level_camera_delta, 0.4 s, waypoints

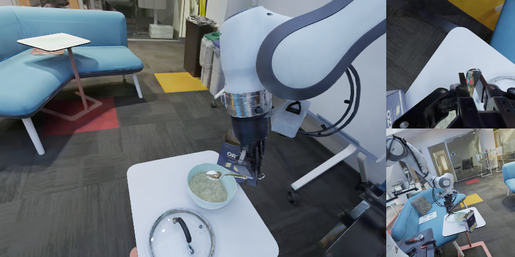R 188 355 320, 29 93 -22, -57 -1 -82, 15. Camera 546, 7 58 81, 99 -12 0

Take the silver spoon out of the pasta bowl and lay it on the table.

R516509459528547512485
